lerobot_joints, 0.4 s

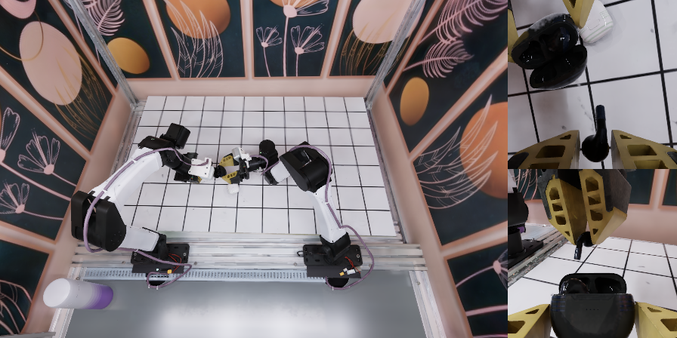R joints 36 130 59 72 -71 0, 281 86 110, -28 96 1, 96 28 2, 50. L joints -19 80 63 -59 17 81, 252 166 135, 12 -35 -93, -96 19 -20, 15. Camera -186 -53 947, 49 2 -87, 1 -100 -2
{"right_j1.pos": 35.8, "right_j2.pos": 129.6, "right_j3.pos": 59.1, "right_j4.pos": 72.0, "right_j5.pos": -71.3, "right_j6.pos": -0.2, "right_grip.pos": 53, "left_j1.pos": -19.0, "left_j2.pos": 79.8, "left_j3.pos": 62.6, "left_j4.pos": -58.5, "left_j5.pos": 17.2, "left_j6.pos": 81.0, "left_grip.pos": 16}

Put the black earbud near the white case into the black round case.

{"right_j1.pos": 36.0, "right_j2.pos": 130.1, "right_j3.pos": 59.1, "right_j4.pos": 70.9, "right_j5.pos": -70.5, "right_j6.pos": 0.5, "right_grip.pos": 40, "left_j1.pos": -21.7, "left_j2.pos": 81.5, "left_j3.pos": 65.4, "left_j4.pos": -52.1, "left_j5.pos": 16.3, "left_j6.pos": 77.3, "left_grip.pos": 13}
